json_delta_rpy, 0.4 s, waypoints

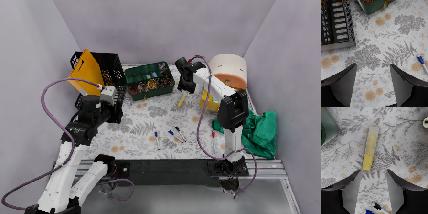R 422 -114 119, 44 -13 -89, -30 -95 -2, 44. L 228 250 221, 78 -21 -59, -26 -97 0, 57. Camera -129 24 849, 52 2 -86, 0 -100 -2

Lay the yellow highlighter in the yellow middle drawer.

{"right": {"position": {"x": 6.6, "y": 9.6, "z": -42.6}, "rotation": {"roll": 1.3, "pitch": -2.3, "yaw": -12.4}}, "left": {"position": {"x": 0.2, "y": -0.2, "z": 0.0}, "rotation": {"roll": 0.0, "pitch": 0.0, "yaw": -0.1}}}
